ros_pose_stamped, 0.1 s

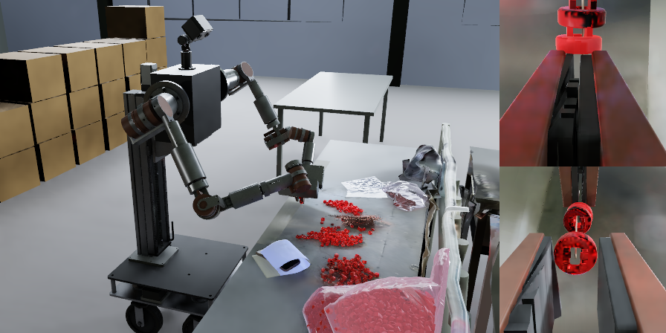R 595 -141 126, -7 71 -70, 100 9 -1, 12. L 589 -72 87, 6 -71 -71, -100 -9 0, 1. Base. Head 0 50. Camera 957 -1797 866, -30 89 -34, 95 32 0
right_pose: {position: {x: 0.5953, y: -0.1410, z: 0.1256}, orientation: {x: -0.624, y: -0.678, z: -0.260, w: 0.287}}
right_gripper: {position: 0.0123}
left_pose: {position: {x: 0.5892, y: -0.0715, z: 0.0873}, orientation: {x: 0.681, y: -0.623, z: 0.282, w: 0.260}}
left_gripper: {position: 0.0010}
base: {forward: 0.0000, left: 0.0000, turn_left: 0.000}
head: {pan: 0.000, tilt: 0.873}

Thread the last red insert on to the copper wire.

right_pose: {position: {x: 0.5957, y: -0.1386, z: 0.1234}, orientation: {x: -0.625, y: -0.678, z: -0.260, w: 0.287}}
right_gripper: {position: 0.0000}
left_pose: {position: {x: 0.5892, y: -0.0715, z: 0.0873}, orientation: {x: 0.681, y: -0.624, z: 0.283, w: 0.260}}
left_gripper: {position: 0.0000}
base: {forward: 0.0000, left: 0.0000, turn_left: 0.001}
head: {pan: 0.000, tilt: 0.872}
